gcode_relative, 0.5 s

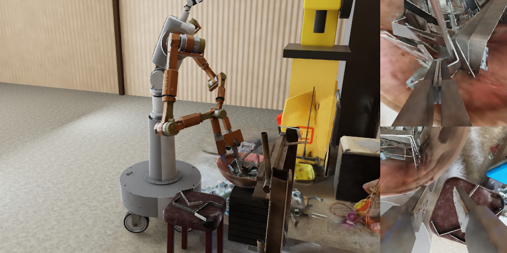R 379 -332 625, 23 -1 -97, 2 -100 1, 24. L 490 -73 533, 30 -34 -89, -76 -65 -1, 0. Base. Head 0 60. Camera 188 -2071 1456, 0 94 -34, 100 0 0

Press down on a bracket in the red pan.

T1 G91 G1 X0.0 Y0.0 Z0.0 A0.0 B0.0 C0.0 S25.2
T2 G91 G1 X0.5 Y-0.4 Z-5.8
